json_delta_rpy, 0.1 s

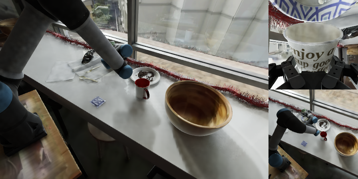R 681 283 140, 24 91 -34, -97 26 -1, 72. Camera 145 -541 589, 51 54 -67, 74 -67 2

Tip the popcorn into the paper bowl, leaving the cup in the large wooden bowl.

{}
